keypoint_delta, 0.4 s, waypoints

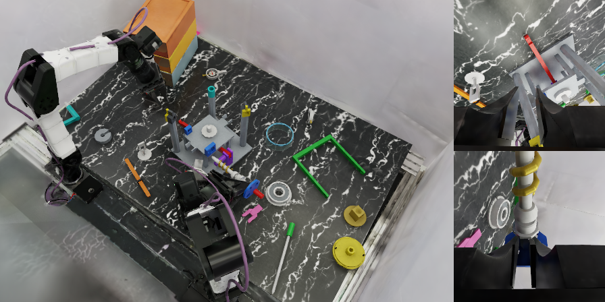R 59 1001 501, 68 30 67, 18 -95 24, 16. L -200 957 785, 31 94 12, 89 -33 30, 24. Camera 1105, 1 85 53, 100 -1 0

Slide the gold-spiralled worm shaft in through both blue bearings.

R497496502508473505502503495 L500500500504498502496501499
